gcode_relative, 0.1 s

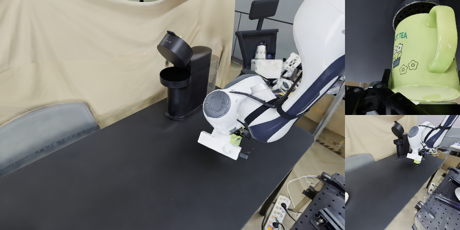R 491 -144 106, 19 -61 -77, 96 29 0, 83. Camera 175 404 663, 61 -48 -63, -62 -78 0

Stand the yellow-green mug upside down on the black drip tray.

G91 G1 X0.0 Y0.0 Z0.0 A0.0 B0.0 C0.0 S60.2
